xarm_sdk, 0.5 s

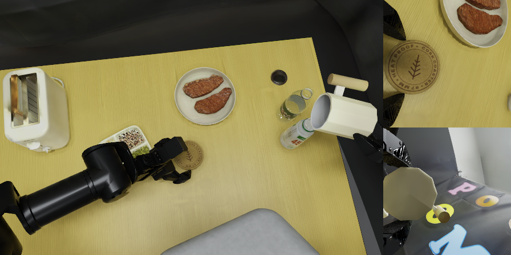R 328 -339 378, 44 78 44, 87 -24 -43, 80. L 355 31 13, 20 -53 -83, -94 -35 0, 90. Camera 183 29 1017, 26 -4 -96, -13 -99 0
right.set_servo_cartesian([328.3, -338.8, 377.8, -44.5, -51.9, -67.9])
right.set_gripper_position(738)
left.set_servo_cartesian([355.4, 30.9, 12.6, 179.8, -34.2, -69.1])
left.set_gripper_position(826)

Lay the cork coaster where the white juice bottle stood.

right.set_servo_cartesian([328.4, -338.7, 377.6, -44.5, -51.8, -67.9])
right.set_gripper_position(357)
left.set_servo_cartesian([359.0, 28.8, 32.6, 180.2, -34.8, -69.4])
left.set_gripper_position(770)
